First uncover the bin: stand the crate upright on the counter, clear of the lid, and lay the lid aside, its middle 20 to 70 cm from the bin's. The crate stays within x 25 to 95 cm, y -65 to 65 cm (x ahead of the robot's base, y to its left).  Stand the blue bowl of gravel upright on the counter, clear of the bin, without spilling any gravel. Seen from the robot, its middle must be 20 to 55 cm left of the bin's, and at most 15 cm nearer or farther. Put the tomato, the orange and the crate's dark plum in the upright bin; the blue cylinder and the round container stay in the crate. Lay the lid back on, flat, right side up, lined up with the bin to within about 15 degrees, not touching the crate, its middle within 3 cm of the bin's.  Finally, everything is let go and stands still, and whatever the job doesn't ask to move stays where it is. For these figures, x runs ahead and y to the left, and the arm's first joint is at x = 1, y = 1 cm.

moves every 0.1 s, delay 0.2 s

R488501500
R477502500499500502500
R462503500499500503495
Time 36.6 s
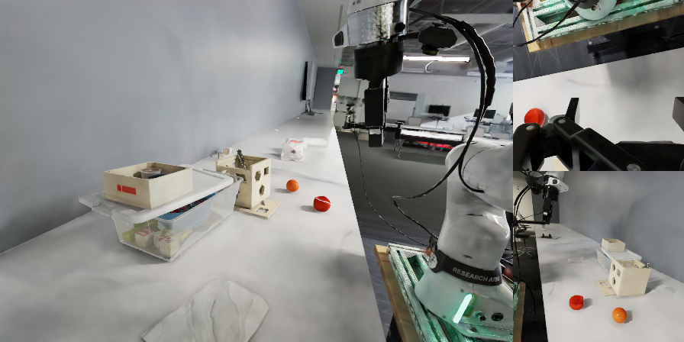C517 R557516372528595512456524413087e655454358

R451503500499500503495
R448502500499500503500
R445502500499501503489
R443502501499501503489
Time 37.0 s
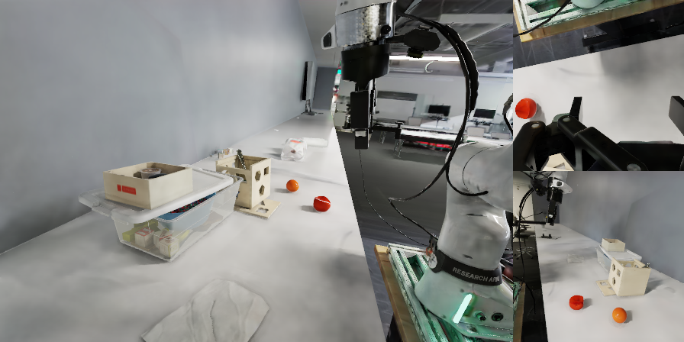C517 R549518372524596511456521413082e651452359

R443501501500501503492
R442501502500501504488
R442502502500501504488
R442502503500501504491
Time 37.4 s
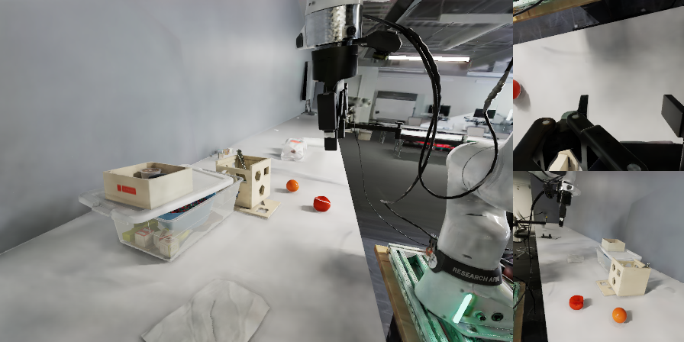C517 R535519372521597509456517412070e639448362

R441502503500501504488
R441502503500501504488
R441502502500500504492
R441503502500500505490
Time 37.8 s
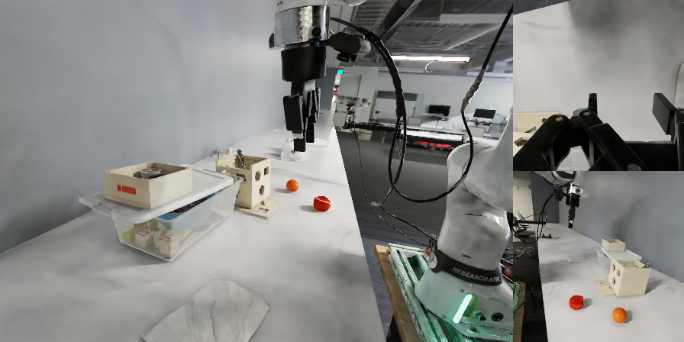C517 R520521372516598507456514411052e628446364

R440503502500501505490
R441503503500501505491
R441503503500501505500
R440503503499501505500
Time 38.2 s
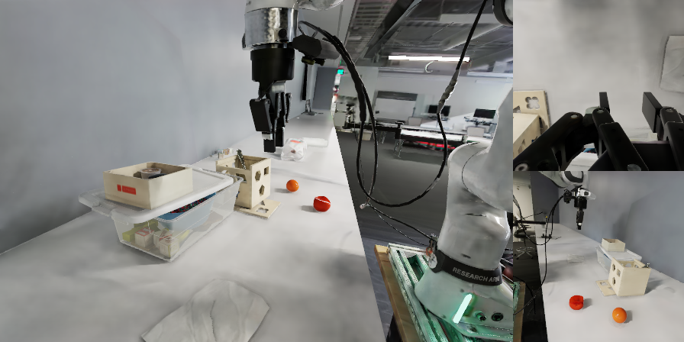C517 R505523372512599506456511411037e616445368

R440503502499501505500
R440503502499501505500
R440503502499501505500
R439503502499501505500
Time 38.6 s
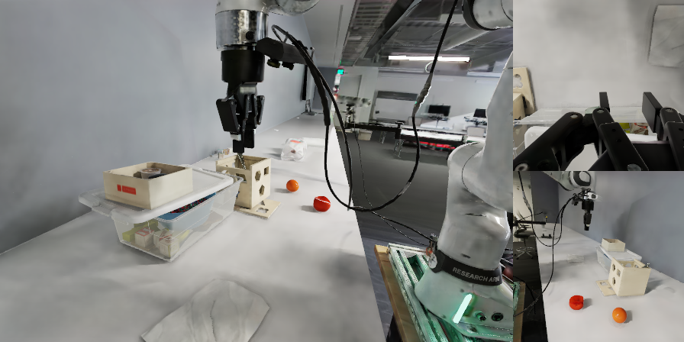C517 R490525372507600505456507411037e605447371

R439503501499500505500
R439503501499500505500
R439504500499501506500
R439504500499501506500
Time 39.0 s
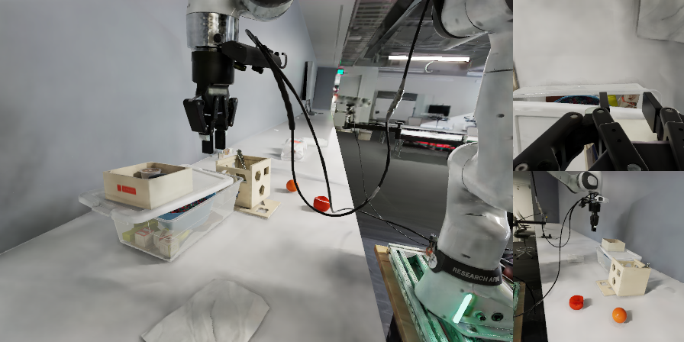C517 R476527373502600503456504410037e593450375

R439504499499501505500
R442503499499501505500
R442502499499501505500
R443502500499501505500
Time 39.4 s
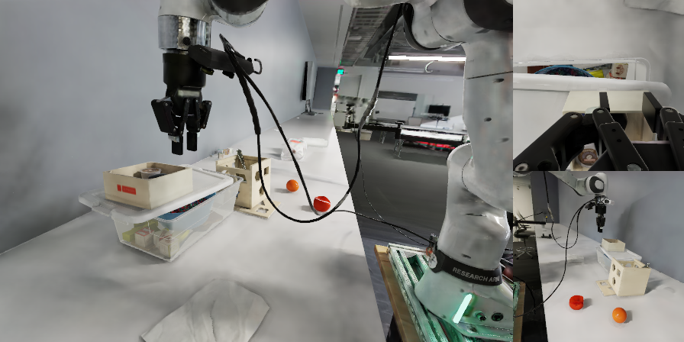C517 R461529373498600502457501410037e582455378

R449501500499501504500
R455501500500501503500
R461500501500501502500
R468499501
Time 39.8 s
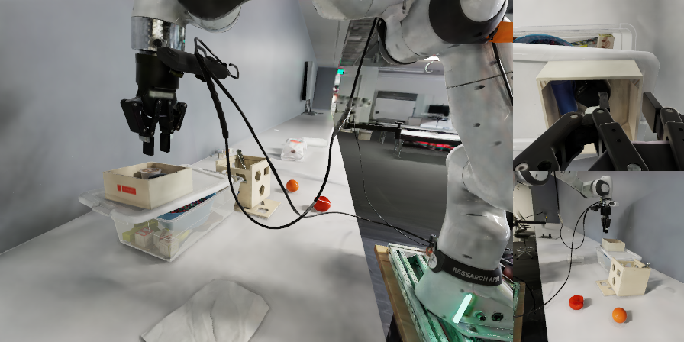C517 R448530373493600500457497410037e572462380

R473498502500502501500
R479498502
R483498503
R485497503
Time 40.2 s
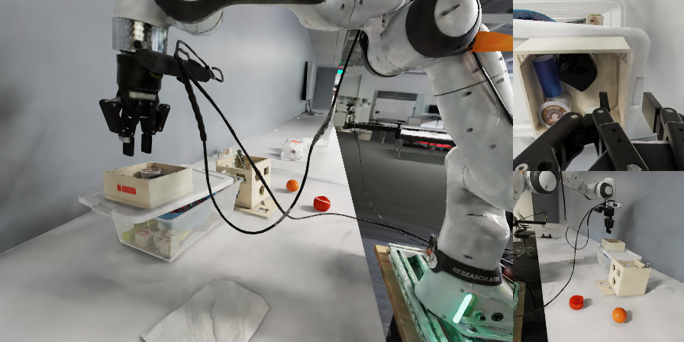C517 R439531373491600499458495410037e565468380

R486497503
R486497503502501500500
R486498503
R490498503
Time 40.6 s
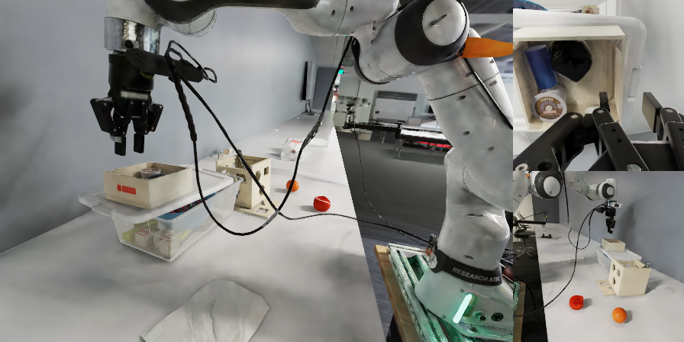C517 R435531373490599498458494410037e561472380

R493498503
R496497503
R498497503
R499496503
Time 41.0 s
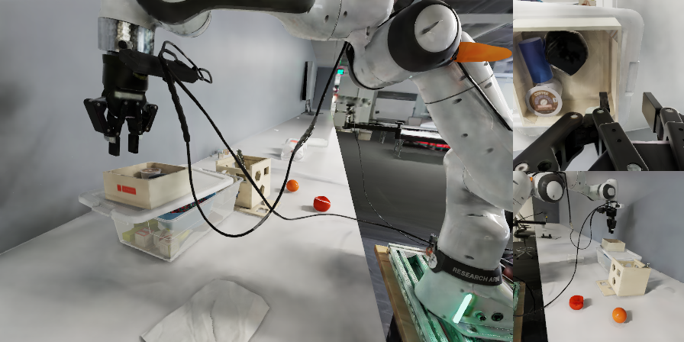C517 R433532372490599498458494410037e559474380

R499497504
R499497503
R498499502
hold
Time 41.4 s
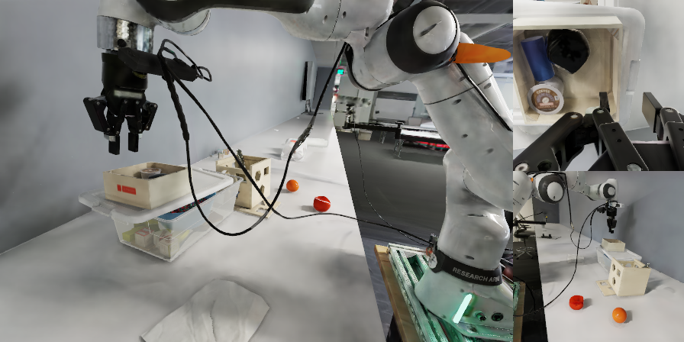C517 R433531373490599500457495410037e558475379

hold
hold
hold
hold
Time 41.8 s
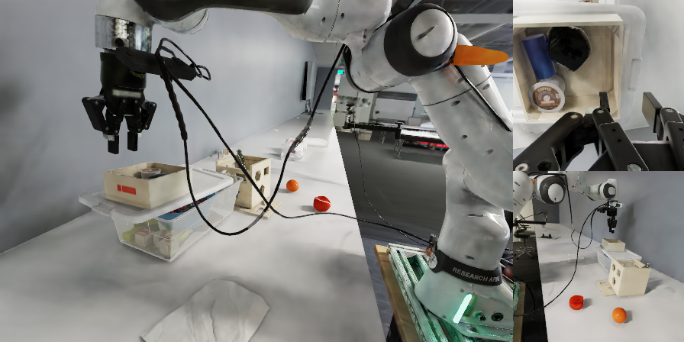C517 R432531373490600500457496410037e557476379

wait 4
R505511499499499500500
R508523498
R508535497499498501500
R507539498
R508536499
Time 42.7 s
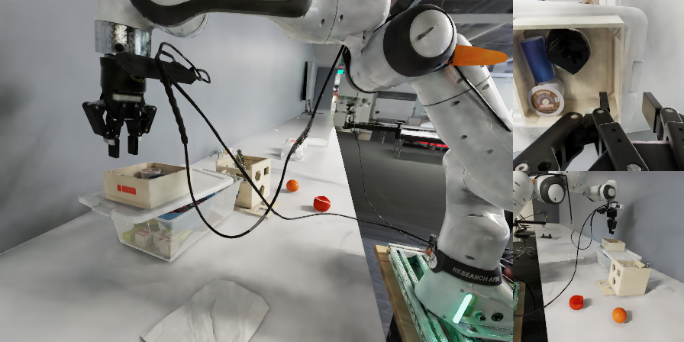C517 R432534373491600500457496410037e557476379

R509523500
R508517500
R507512500
R506511500
